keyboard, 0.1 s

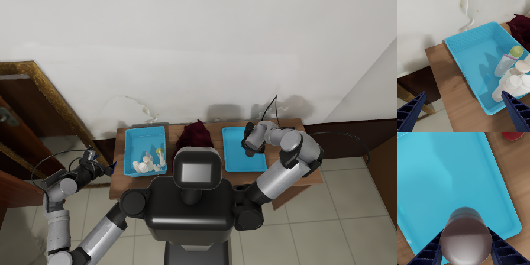R 293 1162 543, 10 96 26, 94 -1 -35, 54. L -455 1044 440, 29 58 76, 94 -1 -35, 103. Camera 1263, 0 87 49, 100 0 0

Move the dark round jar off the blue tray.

R> d48 f13 s5 e7 x40
